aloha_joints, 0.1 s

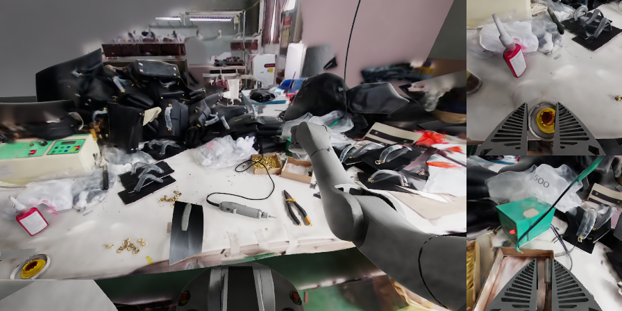R joints -43 3 2 -67 12 -57 -39, 536 -342 95, 64 -43 -64, -42 -89 18, 25. L joints 136 44 -62 -113 -43 61 -26, 81 640 70, 59 9 -80, 11 -99 -3, 53. Base. Camera -238 23 581, 86 0 -51, 0 -100 -1
[2.369, 0.763, -1.075, -1.977, -0.746, 1.066, -0.458, 0.44, -0.755, 0.059, 0.031, -1.163, 0.211, -1.000, -0.678, 0.21, 0.000, 0.000, 0.000]

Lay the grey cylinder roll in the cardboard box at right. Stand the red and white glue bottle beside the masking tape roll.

[2.263, 0.663, -1.048, -2.060, -0.772, 1.118, -0.284, 0.56, -0.831, 0.009, 0.022, -1.309, 0.230, -1.062, -0.616, 0.25, 0.000, 0.000, 0.000]
